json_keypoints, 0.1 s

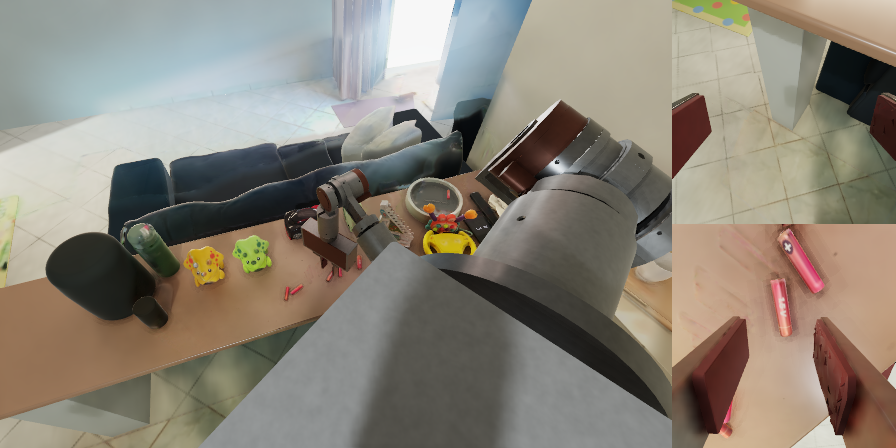R 376 -407 62, 0 0 -100, -100 -10 1, 32. L 546 424 76, 74 1 -68, 1 -100 0, 84. Base. Head -49 52. Camera 41 -49 882, 41 -47 -78, -75 -66 0
{"right": {"points": [376.8, -406.7, 182.3, 402.3, -404.6, 62.1, 350.2, -409.7, 62.4]}, "left": {"points": [457.6, 423.5, 157.2, 546.4, 372.1, 76.1, 545.7, 476.1, 76.1]}, "base": [0.0, 0.0, 0.000], "head": [-0.850, 0.900]}

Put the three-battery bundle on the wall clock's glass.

{"right": {"points": [378.2, -406.6, 172.5, 404.4, -405.3, 52.5, 351.8, -409.2, 52.5]}, "left": {"points": [457.7, 423.2, 157.1, 546.6, 371.9, 76.1, 545.9, 475.9, 76.2]}, "head": [-0.849, 0.900]}
